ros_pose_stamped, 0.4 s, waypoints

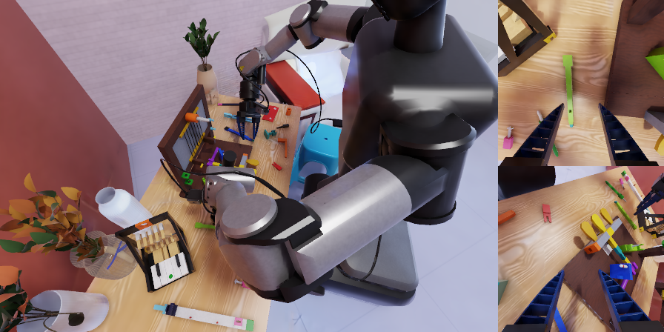R 372 -167 91, -13 68 -72, 63 63 47, 59. L 393 213 74, 22 1 -97, 9 -100 1, 59. Camera 220 458 796, 13 -55 -83, -97 -22 -1
right_pose: {position: {x: 0.3724, y: -0.1670, z: 0.0913}, orientation: {x: -0.288, y: -0.883, z: -0.324, w: 0.181}}
right_gripper: {position: 0.0588}
left_pose: {position: {x: 0.3933, y: 0.2128, z: 0.0738}, orientation: {x: 0.992, y: 0.047, z: 0.113, w: 0.002}}
left_gripper: {position: 0.0590}

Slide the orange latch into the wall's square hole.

right_pose: {position: {x: 0.3591, y: -0.1733, z: 0.0920}, orientation: {x: -0.257, y: -0.899, z: -0.294, w: 0.200}}
right_gripper: {position: 0.0603}
left_pose: {position: {x: 0.3993, y: 0.2419, z: 0.0586}, orientation: {x: 0.991, y: 0.049, z: 0.125, w: -0.007}}
left_gripper: {position: 0.0602}
